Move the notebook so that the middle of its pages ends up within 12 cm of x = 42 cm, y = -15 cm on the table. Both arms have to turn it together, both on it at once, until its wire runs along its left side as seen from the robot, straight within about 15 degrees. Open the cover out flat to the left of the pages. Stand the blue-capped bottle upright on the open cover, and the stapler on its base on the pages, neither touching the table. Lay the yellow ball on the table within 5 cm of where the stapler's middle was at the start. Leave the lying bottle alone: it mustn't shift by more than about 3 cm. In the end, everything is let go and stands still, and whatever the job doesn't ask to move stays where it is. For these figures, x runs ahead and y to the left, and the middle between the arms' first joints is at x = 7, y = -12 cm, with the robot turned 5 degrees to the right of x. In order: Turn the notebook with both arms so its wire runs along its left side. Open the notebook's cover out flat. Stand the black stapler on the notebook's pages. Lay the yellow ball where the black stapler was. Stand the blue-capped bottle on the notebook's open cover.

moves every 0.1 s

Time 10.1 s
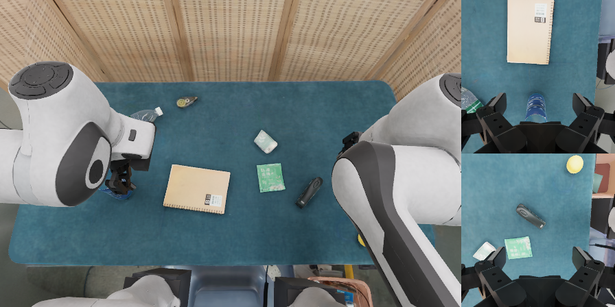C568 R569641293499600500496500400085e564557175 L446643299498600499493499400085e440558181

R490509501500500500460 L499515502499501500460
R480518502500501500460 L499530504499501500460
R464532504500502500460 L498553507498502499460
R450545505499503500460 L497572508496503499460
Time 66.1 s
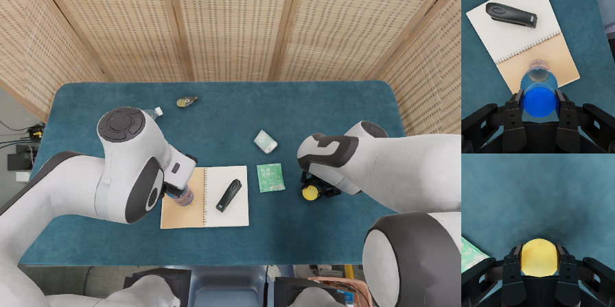C568 R571711301480596478585505447041e561558247 L462665297500600500460500409041e440554190

R500500500500500500533 L500500501500500500534
R500500500500500500528 L500500502500500500527
R500500500500500500516 L500500502500500500514
hold
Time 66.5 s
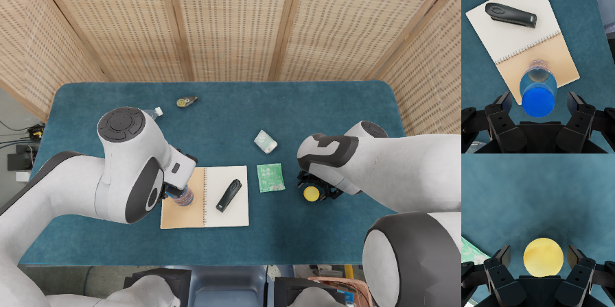C568 R571711301480596478585505447072e561558246 L462665297500600500460500409072e440554190

hold
hold
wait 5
R503488503 L500488501
R505477505 L500475500
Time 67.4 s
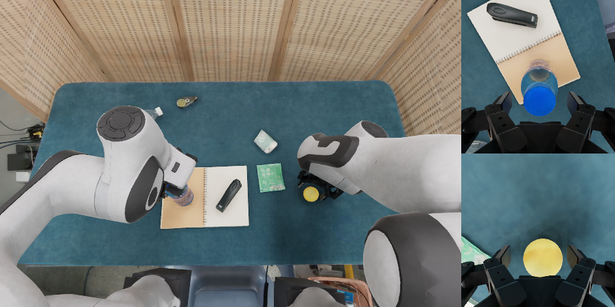C568 R572710301480595478585505447072e562557245 L463664297500600500460500409072e440554189

R509463507 L497460499
R511454509 L493450498
R514448506 L480445494
R518446501 L468445490
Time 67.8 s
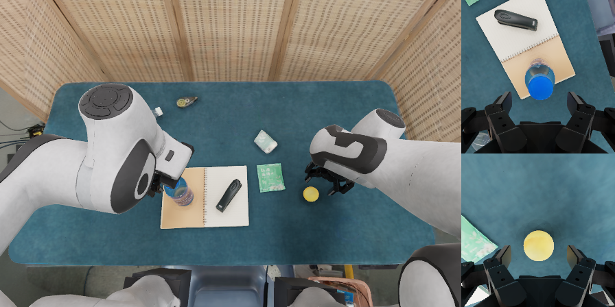C568 R575698303480595477585506448072e567554237 L461651298501600499460499408072e440556185

R518453497 L463454488
R518461494 L464463488
R513475495 L476478490
R509488497499502498500 L486489492
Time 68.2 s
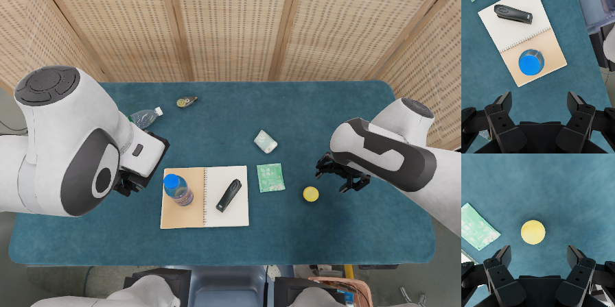C568 R579686302478595479585508448072e572551226 L453641296502600500460501408072e439560178

R506497498499502497500 L493497494
R505502498498502496500 L495500495
R505503498498501496500 L495501496
R504503498499501496500 L495501496
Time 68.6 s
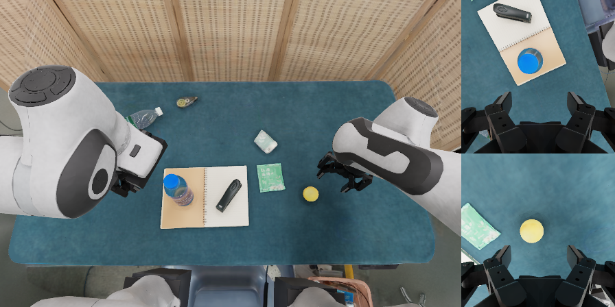C568 R580686302479595478585507448072e573550224 L452640295501600500460500408072e439560177

R503503499499501497500 L496500496
R502502500 L498500497
R501502501 L499500497
R500501501 L500500498
